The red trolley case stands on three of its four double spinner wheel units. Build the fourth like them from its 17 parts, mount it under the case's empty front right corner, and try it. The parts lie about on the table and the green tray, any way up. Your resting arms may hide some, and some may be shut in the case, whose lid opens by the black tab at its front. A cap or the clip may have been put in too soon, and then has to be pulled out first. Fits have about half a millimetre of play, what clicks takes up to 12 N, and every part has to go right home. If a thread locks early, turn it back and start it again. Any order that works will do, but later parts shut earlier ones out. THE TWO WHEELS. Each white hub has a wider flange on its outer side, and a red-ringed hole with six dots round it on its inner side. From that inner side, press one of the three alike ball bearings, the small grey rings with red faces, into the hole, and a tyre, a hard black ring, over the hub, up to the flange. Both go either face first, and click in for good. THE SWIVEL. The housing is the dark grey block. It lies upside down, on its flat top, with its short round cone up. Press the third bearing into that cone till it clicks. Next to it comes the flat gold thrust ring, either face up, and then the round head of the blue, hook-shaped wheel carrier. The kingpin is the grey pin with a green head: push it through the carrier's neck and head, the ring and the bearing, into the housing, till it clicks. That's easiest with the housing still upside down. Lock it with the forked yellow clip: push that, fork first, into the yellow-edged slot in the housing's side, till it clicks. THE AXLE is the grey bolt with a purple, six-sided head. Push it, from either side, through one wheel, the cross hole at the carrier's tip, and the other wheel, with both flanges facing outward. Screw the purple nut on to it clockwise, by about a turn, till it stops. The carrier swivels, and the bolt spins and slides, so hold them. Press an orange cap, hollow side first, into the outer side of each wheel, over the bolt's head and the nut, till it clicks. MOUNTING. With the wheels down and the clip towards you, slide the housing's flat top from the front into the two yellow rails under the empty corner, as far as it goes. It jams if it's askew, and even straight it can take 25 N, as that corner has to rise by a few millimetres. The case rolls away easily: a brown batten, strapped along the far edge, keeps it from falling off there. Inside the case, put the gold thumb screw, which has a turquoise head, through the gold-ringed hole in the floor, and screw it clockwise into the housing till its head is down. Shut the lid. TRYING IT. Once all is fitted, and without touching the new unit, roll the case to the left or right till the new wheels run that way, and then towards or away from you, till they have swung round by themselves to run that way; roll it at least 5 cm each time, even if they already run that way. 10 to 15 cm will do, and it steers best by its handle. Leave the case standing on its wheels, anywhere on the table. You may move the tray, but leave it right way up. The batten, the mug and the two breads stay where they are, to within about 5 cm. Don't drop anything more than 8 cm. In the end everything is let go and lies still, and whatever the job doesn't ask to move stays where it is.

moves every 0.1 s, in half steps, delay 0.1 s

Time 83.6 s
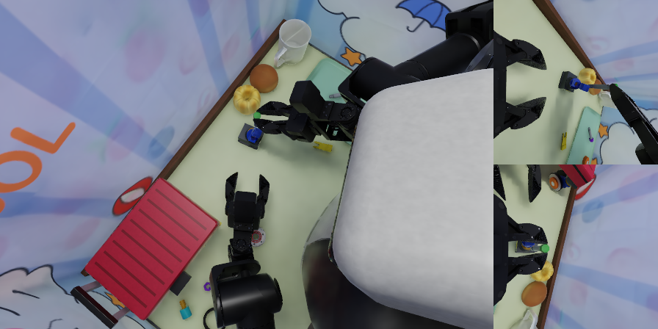C577 R503673323429563532537495593018e624620343 L500700291508558581600500490059e514646157

R496512498493506500490
R498514497493504500490
R496512498494504499490
R499510498
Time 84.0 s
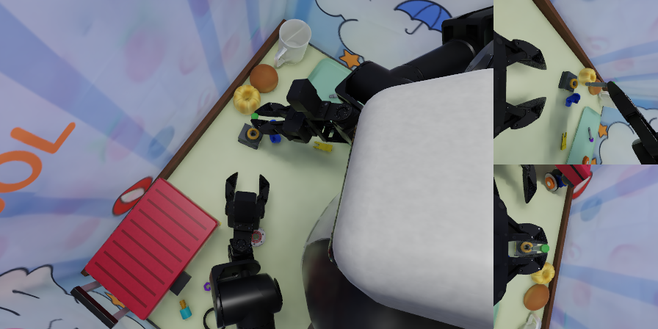C577 R502675323430564532541499591018e624622341 L500700291508558581600500490059e514646157

R499506498
R502504499
R502504499
hold
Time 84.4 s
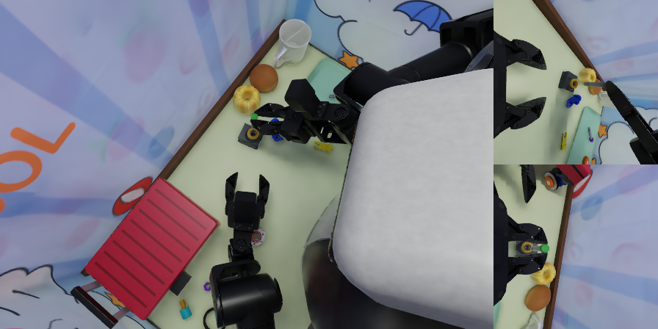C577 R502676323430564532541500591018e623623340 L500700291508558581600500490059e514646157

R502504499
hold
hold
hold
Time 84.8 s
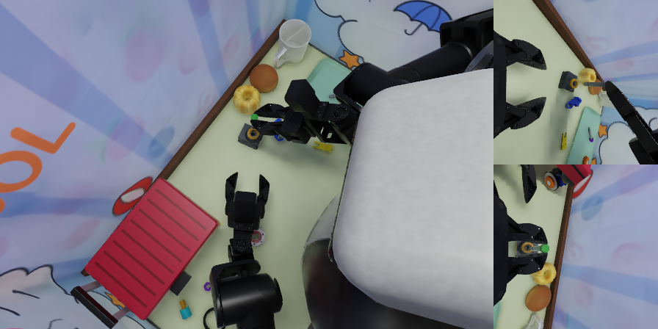C577 R502676323430564532541500591018e623623340 L500700291508558581600500490059e514646157

hold
hold
hold
hold
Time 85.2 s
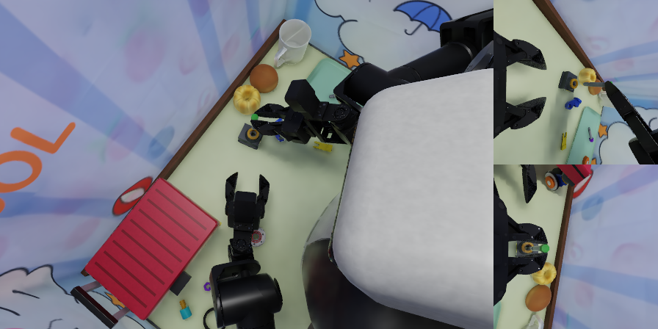C577 R502676323430564532541500591018e623623340 L500700291508558581600500490059e514646157

R502506499497500500490
R502512499494500499490
R503516500
R501514502
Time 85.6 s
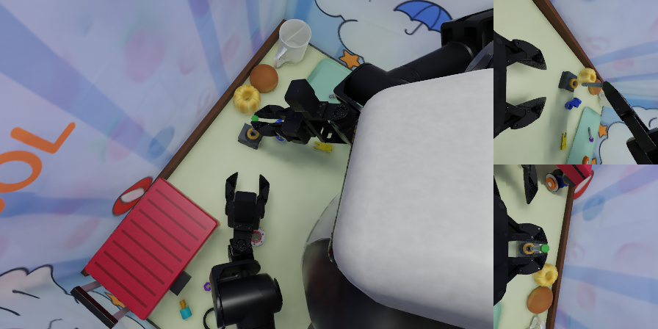C577 R502678323430565530541502591018e624623340 L500700291508558581600500490059e514646157

R500516500
R498520501
R498524501
R498526501
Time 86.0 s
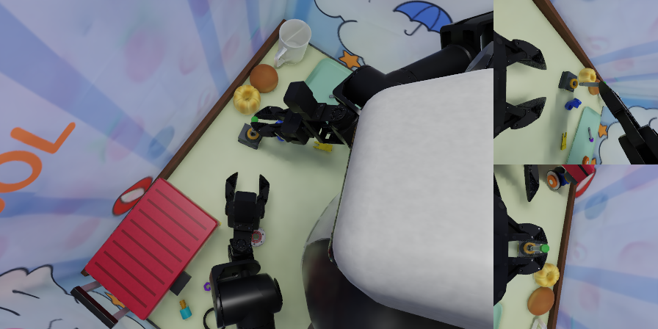C577 R502682323430565530541502591018e624624339 L500700291508558581600500490059e514646157

R500526500
R500524500
R502520499
R500514497
